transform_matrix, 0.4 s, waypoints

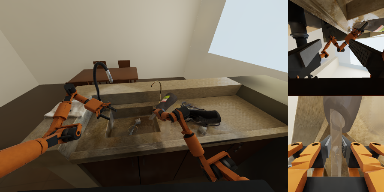R 631 -108 215, 75 15 -65, -44 -61 -66, 21. L 508 197 336, -36 -89 -28, 91 -40 10, 67. Base. Camera 53 0 792, 83 -2 -56, -3 -100 -1
right matrix: 0.496 -0.441 0.748 0.631 -0.775 -0.613 0.152 -0.108 0.392 -0.655 -0.646 0.215; gripper: 0.021
left matrix: 0.198 0.913 -0.358 0.508 0.220 -0.397 -0.891 0.197 -0.955 0.098 -0.279 0.336; gripper: 0.067
base: 0.000 0.000 0.000

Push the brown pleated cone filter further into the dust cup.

right matrix: 0.507 -0.447 0.737 0.632 -0.762 -0.632 0.142 -0.108 0.402 -0.633 -0.661 0.211; gripper: 0.000
left matrix: 0.198 0.913 -0.357 0.508 0.220 -0.397 -0.891 0.197 -0.955 0.098 -0.279 0.336; gripper: 0.065
